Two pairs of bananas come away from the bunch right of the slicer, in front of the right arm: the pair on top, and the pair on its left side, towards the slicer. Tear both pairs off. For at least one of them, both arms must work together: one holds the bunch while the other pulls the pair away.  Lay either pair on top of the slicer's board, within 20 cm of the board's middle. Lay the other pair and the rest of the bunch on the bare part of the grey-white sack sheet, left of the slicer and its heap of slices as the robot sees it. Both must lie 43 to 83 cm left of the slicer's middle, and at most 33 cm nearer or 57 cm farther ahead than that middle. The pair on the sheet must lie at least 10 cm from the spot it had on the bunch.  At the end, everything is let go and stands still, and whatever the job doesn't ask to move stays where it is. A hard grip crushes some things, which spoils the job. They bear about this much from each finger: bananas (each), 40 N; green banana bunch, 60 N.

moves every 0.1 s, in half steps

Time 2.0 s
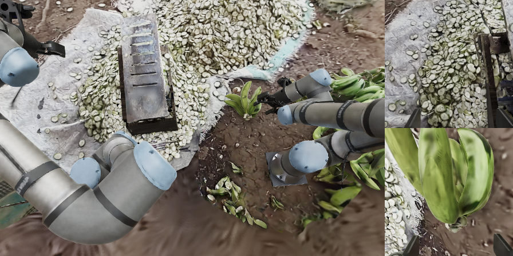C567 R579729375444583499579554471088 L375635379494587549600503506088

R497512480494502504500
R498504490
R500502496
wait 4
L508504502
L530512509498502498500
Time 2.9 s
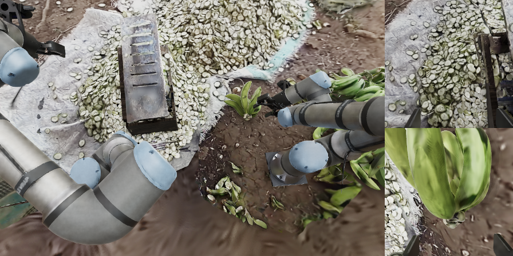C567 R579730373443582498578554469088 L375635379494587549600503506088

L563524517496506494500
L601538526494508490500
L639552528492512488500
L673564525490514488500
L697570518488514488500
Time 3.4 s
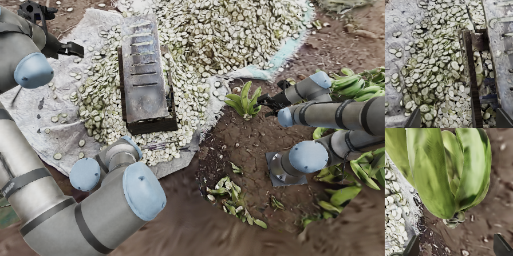C567 R579730373443582498578554470088 L391640382500589546600499502088

L708574506488516490500
L708572494488514490500
L693566482490514492500
L667556475492512494500
L627544477494508496500
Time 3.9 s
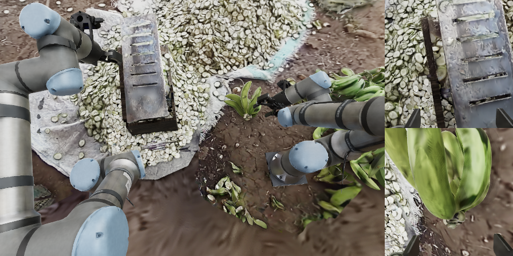C567 R579730373443582498579554470088 L420650382508591541600494494088

L583528481496506498500
L548518488
L526510493
L512506498
L506502498
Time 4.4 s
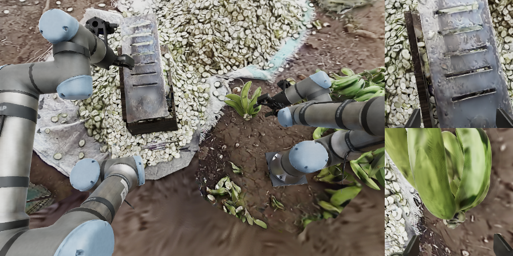C567 R579730373443582498579554470088 L428653380509591539599493492088

hold
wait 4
L504500506
L517500523500502496500
L542498546498506494500
L573498577498510490500
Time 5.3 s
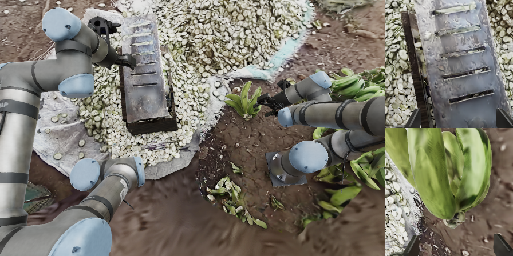C567 R579730373443582498579554470088 L430654381510592539599493492088

L610502608495514486500
L652514632493518484500
L694532648491520482500
L663532617493516484500
L697552620491518484500
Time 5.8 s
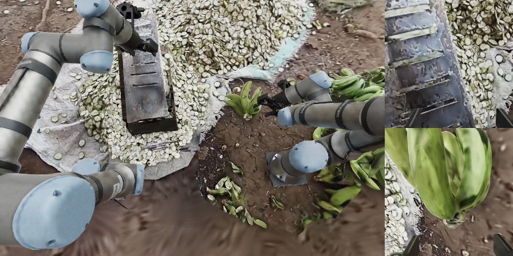C567 R579730373443582498579554470088 L452656400521592534597484484088

L735578617487520483500
L696566590489516486500
L740596584487518485500
L680574557492514488500
L728606551488516488500
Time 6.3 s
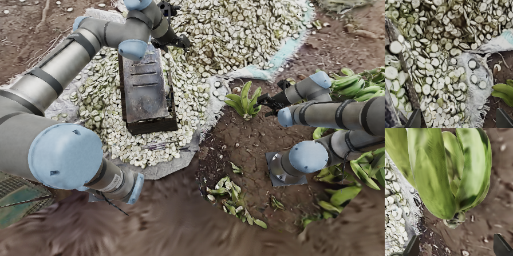C567 R579730373443582498579554470088 L483668414530592526594476476088

L770638535485520487500
L725618523488516490500
L758648503486518489500
L690612494490514492500
L717640475488514492500
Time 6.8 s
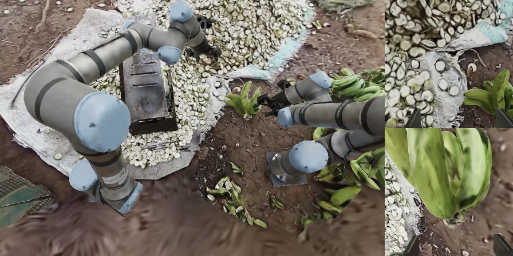C567 R579730373443582498579554470088 L515685417536591517591470471088

L734660454486516493500
L690632458488512494500
L696646442488514494500
L681642433488512494500
L665636431490512494500
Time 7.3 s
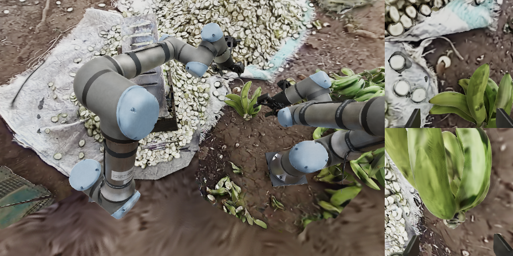C567 R579730373443582498578554470088 L548709410540591508587464466088

L632610441492510496500
L588576456494506498500
L553544474
L527522487
L514510495
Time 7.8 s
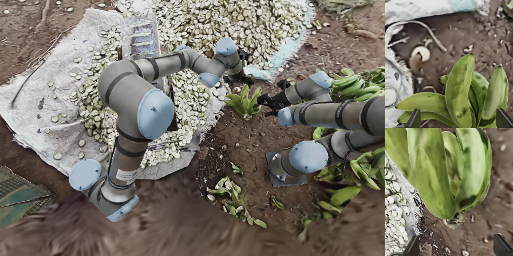C567 R579730373443582498578554470088 L561720404541591503586463465088

L508502500
L506500500
hold
hold
hold
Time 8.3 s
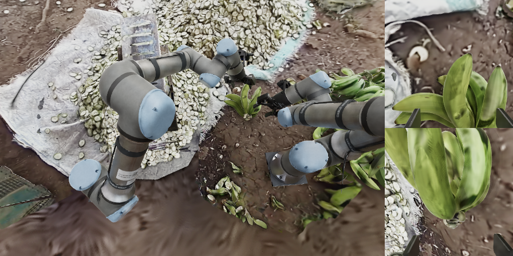C567 R579730373443582498578554470088 L562720403541591503586462465088

hold
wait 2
R494506500500500500478 L500506500500500500468
R490512498500502500478 L502512500500502500468
R486520499500502500478 L504518498500502500468
R484524499 L506522498
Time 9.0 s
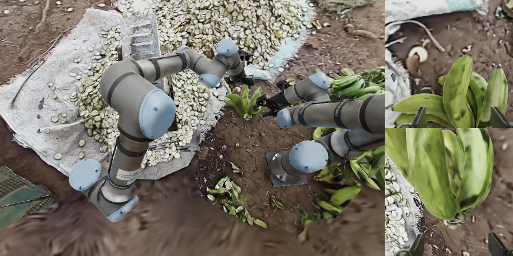C567 R578731373443582498578554469072 L562721404542591503585462464070

R484526499500502500488 L508524496500502500478
R484528499 L510526496500502500493
R482528497 L510526496
R482528497 L510526496
R482528497 L510526498
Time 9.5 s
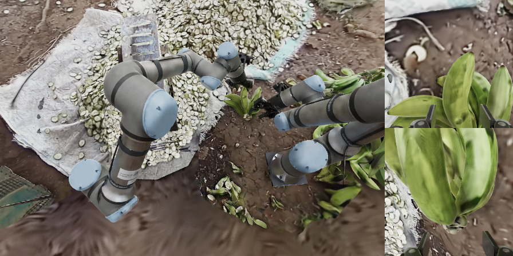C567 R576735372443582498578554469066 L563725403542591503585462464055

R482528497 L510524498
R484526499 L508522498
R484526499 L510522498
R484526499 L510522500
R484526499 L510524500
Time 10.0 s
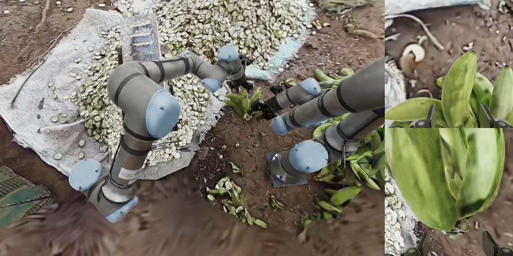C567 R573739372443582498578554469066 L565728403542591503585462463055

R484524501 L508522500
R486522501 L508522500
R486520501 L508520500
R488520500 L508518500
R488518500 L506516500
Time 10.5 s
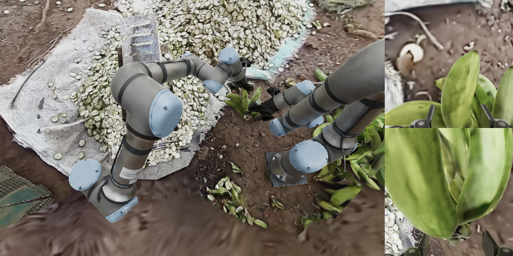C567 R571742372443582498578554469066 L566731403542591503585462463055

R490516500502502500500 L506514500
R490514500 L504512500
R492514500 L504512500
R492512500 L504510502
R494512500 L504510502
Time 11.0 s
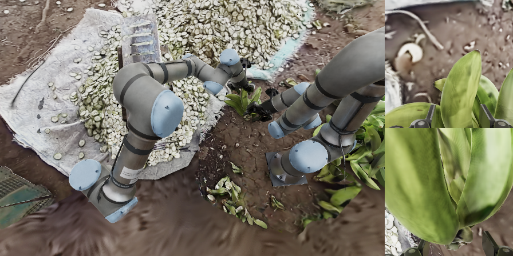C567 R569745372442582499578554469066 L567733403542591503585462463055

R494510500 L504510502
R494510500 L504508500
R496508500 L502508500
R496508500 L502508500
R496508500 L502508500
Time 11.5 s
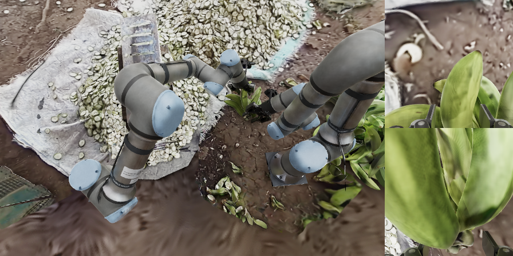C567 R568746372442582499578554469066 L568734403542591503585462463055

R496508500 L502508500
R496508500 L502506500
R496508500 L502506500
R496508500 L502506500
R496508500 L502508500
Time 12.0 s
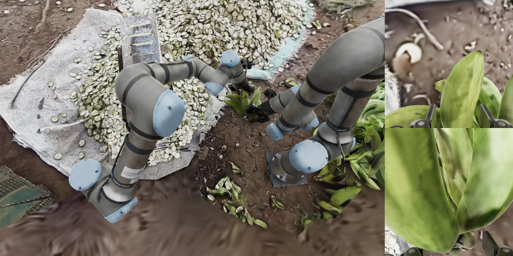C567 R568747372442582499578554469066 L568735403542591503585462463055

R496506500 L502508500
R496506500 L502506500
R498504500 L502504500
hold
hold
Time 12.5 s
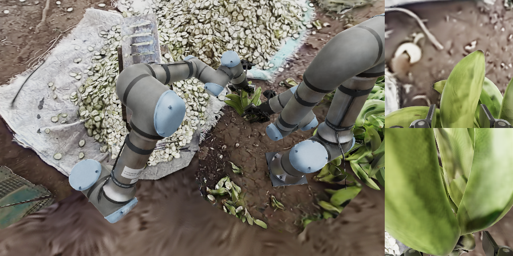C567 R567748371442582499578554469066 L568736403542591503585462463055

hold
hold
hold
R500500502500500500460 L500500500502500500460
R500500500500500500460 L500500500502500500460
R500500500500500500460 L500500500502500500460
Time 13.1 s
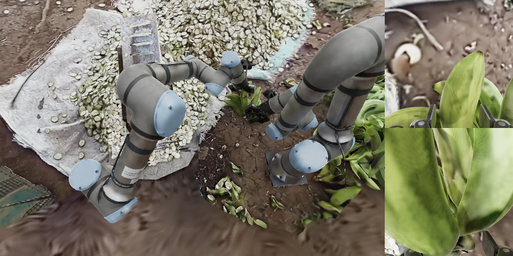C567 R567748371443582500578554469066 L569736403542591503585462463055

hold
R500500500500500500460 L498500498500500500460
R500500500500500500460 L498500498500500500463
R500500500498500500468 L498500498500500500463
R500500500498500500469 L498500498498500500463
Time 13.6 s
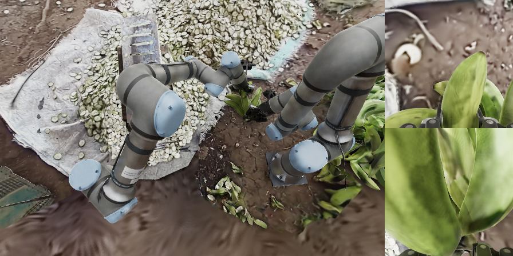C567 R567748371443582499578554468031 L568736403542591504585462463037

R500500500500500500470 L500500500
hold
hold
hold
hold
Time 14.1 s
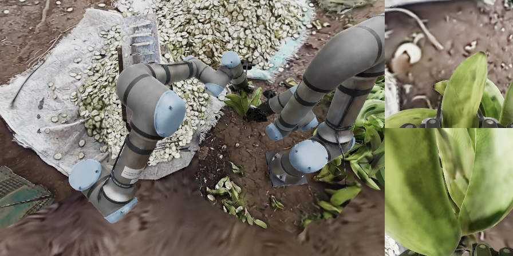C567 R567748371443582499578554468030 L568736403542591503585462463037

hold
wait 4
L496492498508498500490
L492486496516494497490
L488478492524490497490
L484472489530488497490
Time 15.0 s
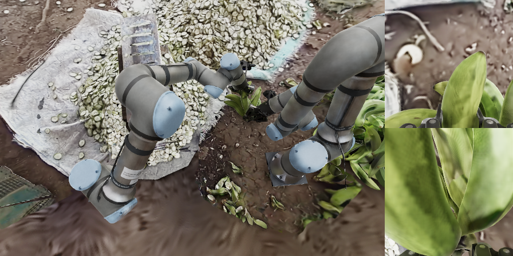C567 R567748371443582499578554468029 L568735402542590508586463463037

L483468485532486497490
L483466483534486497490
R500500502500500500473 L481464483526490499490
R500500502500500500474 L481460483518492499490
R500500502500500500475 L479456483510496500490
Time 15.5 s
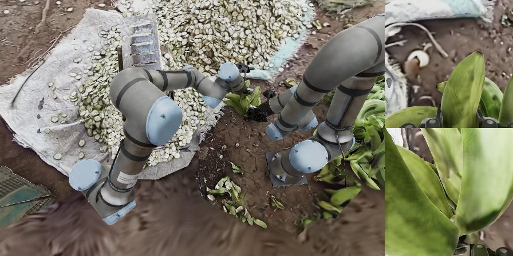C567 R567748371443582499578554468025 L565731401542588524588468464037

R500498504500500500475 L477452485
R500498504 L473450487
L470450489
L466448495
L466448499
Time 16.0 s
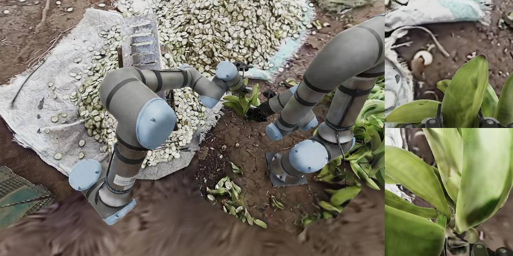C567 R567748371443582499578554468025 L561724399542587525588468464037

L468444503
L470440507
L464408503
L458376498
L442350496496498502490
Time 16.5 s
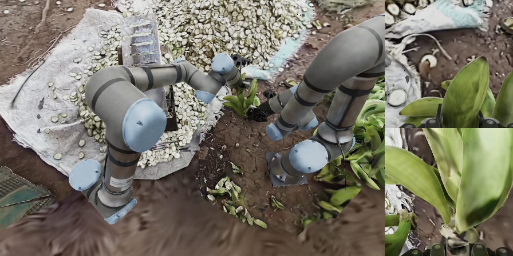C567 R567748371443582499578554468025 L556713400542587525588468464037

L428336495492496502490
L440370494492496502490
L422376503486494505490
L406380508482490507490
L384378513476488509490
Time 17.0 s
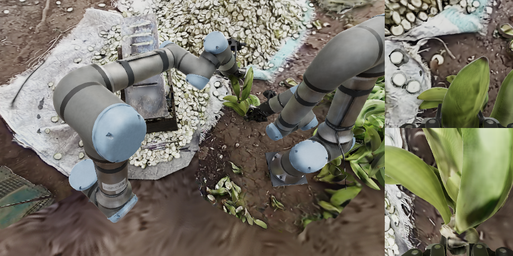C567 R567748371443582499578554468025 L545694399539590521590468469037

L367374517470486509490
L392402514476488507490
L387402515474488507490
L383400517472488509490
L371392519470486511490
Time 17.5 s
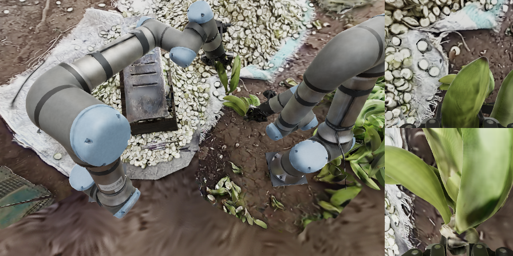C567 R567748371443582499578554468025 L527679402533594510593469479037

L359382522468484511490
L390406514474488509490
L387404515474488509490
L383402515472486509490
L369392519470486511490
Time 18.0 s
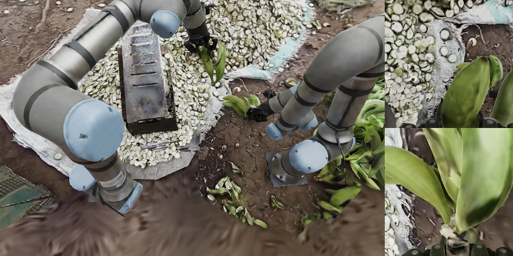C567 R567748371443582499578554468025 L511665405528596498595472490037

L359384520468484511490
L389408515474488509490
L422436509482492507490
L456464504490496502490
L478480503
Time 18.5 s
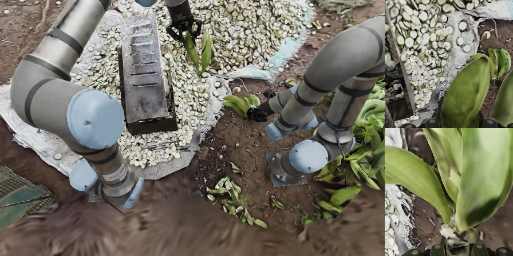C567 R567748371443582499578554468025 L494652407524596487597476499037

L490490502
L496494502
L498498500
hold
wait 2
L462518508496496504490
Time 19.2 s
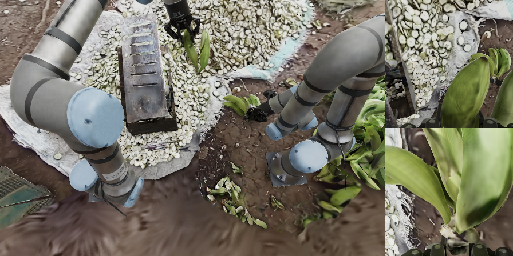C567 R567748371443582499578554468025 L493651407524596486597475500037

L363556520487490513490
L239600521473482523490
L256592516475484521490
L308572508481488515490
L265586484473486515490
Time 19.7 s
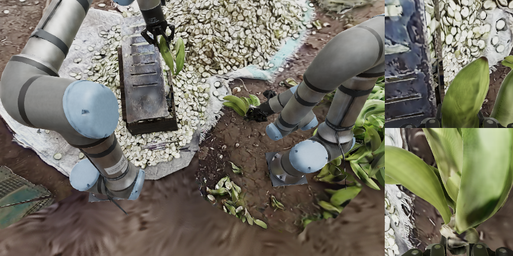C567 R567748371443582499578554468025 L467661411518596479598483508037

L234594459467484515490
L272580459470486511490
L300568450472488509490
L370544461480492505490
L421526473488494502490
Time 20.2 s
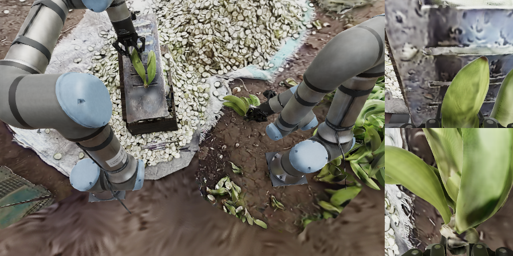C567 R567748371443582499578554468025 L434673405514593466598491517037

L457514484492496502490
L480506491
L492502494
L496500496
hold
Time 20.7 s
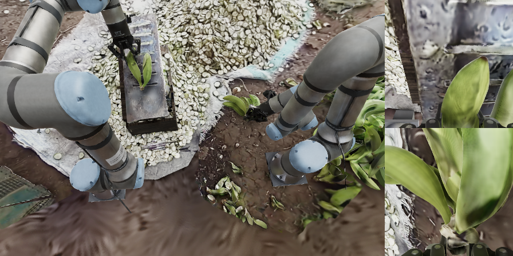C567 R567748371443582499578554468025 L430674404514592464598492518037

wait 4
L502502502
L502504502
L502506502
L500508502
L500510500
L500510500
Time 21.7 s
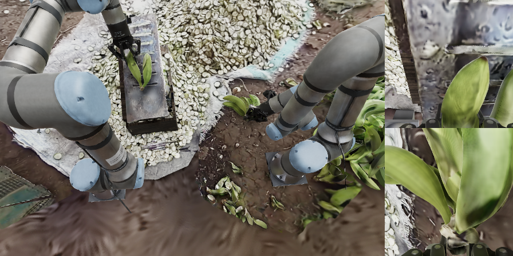C567 R567748371443582499578554468025 L430675404514592464598493518037

L500510500
L500510500
L500510500
L500512500
L500512500
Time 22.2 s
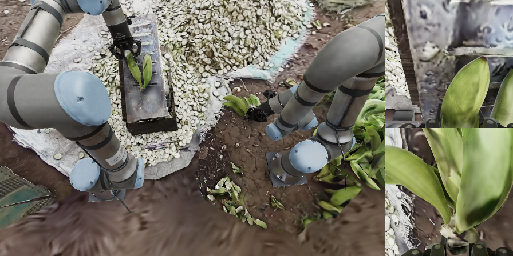C567 R567748371443582499578554468025 L430676404514592464598493518037

L500512500
L500512500
L500510500
L500510500
L500512500
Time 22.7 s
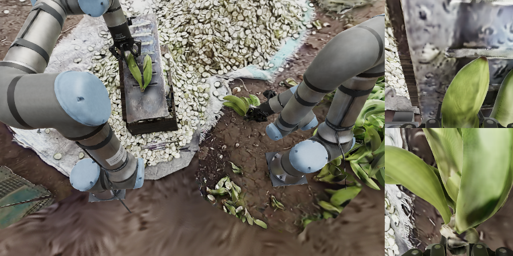C567 R567748371443582499578554468025 L430677404513593464598493518037

L500500500
L500500500
L500498500
L498496500
L498496500
hold
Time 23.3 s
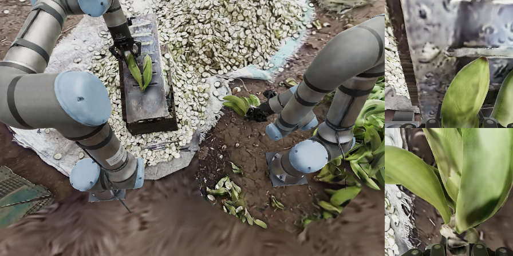C567 R567748371443582499578554468025 L430677403514592464598493518037

hold
hold
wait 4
R498498502502500500538
R498498502502500500538
R498498502502500500538
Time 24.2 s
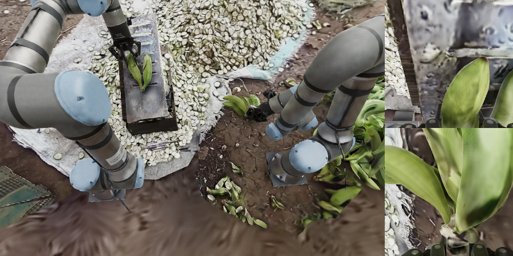C567 R567748371443582499578554468026 L430676404514592464598493518037

R498498502500500500538
R500500500500500500534
R500500500500500500520
R500500500500500500505
hold
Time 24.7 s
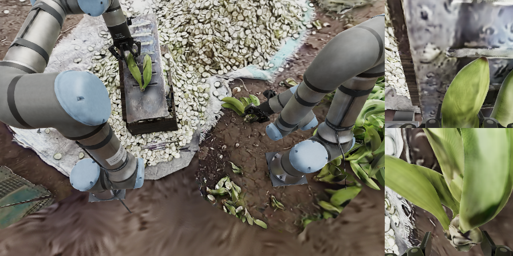C567 R567748372443582499578554468062 L430676404514592464598493518037

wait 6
R526462501
R552426500
R576390501500498500507
R590366502502498498507
R598354504502494494510
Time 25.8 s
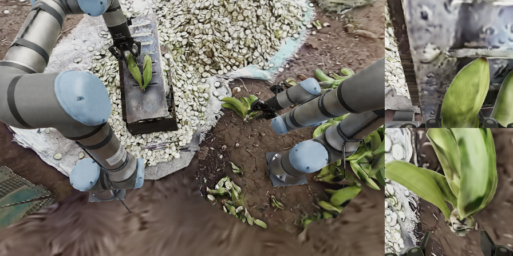C567 R575737372443582499578554469064 L430677404514592464598493518037

R600346506504490492510
R578380503504492492508
R578378505506488490505
R580376509505486486500
R587364514507482484500
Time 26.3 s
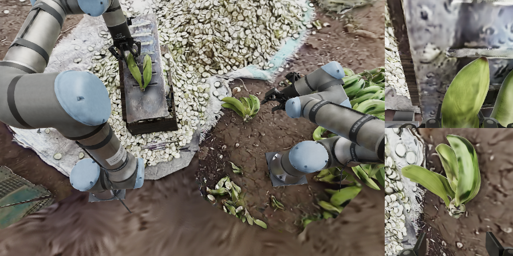C567 R588717374447585498582550474074 L430677404514592464598493518037

R593352516507480482500
R597344516509478482505
R575380511507484486505
R577378511507482486505
R577376513507482484507
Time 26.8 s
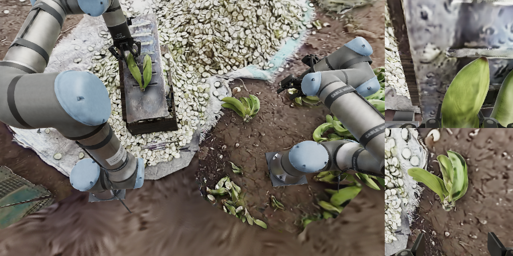C567 R600697377455589497589544485078 L430677404514592464598493518037

R585364517507480482500
R591354518507480482500
R597346518507478480500
R575382513505484486506
R577382513505484484505
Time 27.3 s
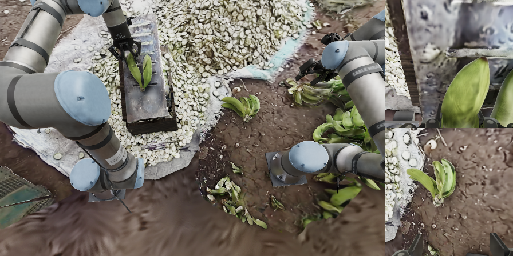C567 R613676380464593497593536496081 L430677404514592464598493518037

R577378515505484484505
R585366519507482482507
R591354520507480482500
R573386515505484486500
R550422510504488490500
